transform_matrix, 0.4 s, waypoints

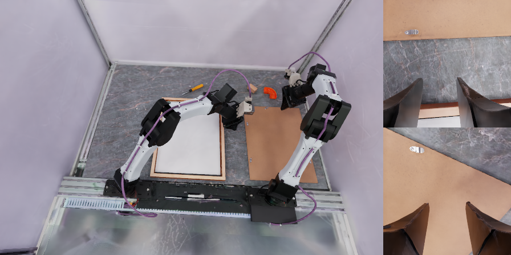R 443 -421 73, 29 27 -92, 39 -91 -15, 47. L 323 -160 67, -5 -74 -67, -100 3 4, 42. Camera -166 33 910, 48 2 -88, 6 -100 1
right matrix: 0.878 0.385 0.286 0.443 0.312 -0.911 0.269 -0.421 0.364 -0.147 -0.920 0.073; gripper: 0.047
left matrix: 0.010 -0.999 -0.052 0.323 -0.672 0.032 -0.740 -0.160 0.741 0.042 -0.671 0.067; gripper: 0.042

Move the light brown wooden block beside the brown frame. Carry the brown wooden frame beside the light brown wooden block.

right matrix: 0.709 0.537 0.457 0.499 0.397 -0.840 0.370 -0.378 0.582 -0.081 -0.809 0.112; gripper: 0.052
left matrix: -0.017 -0.999 -0.049 0.374 -0.577 0.050 -0.815 -0.132 0.816 0.014 -0.577 0.095
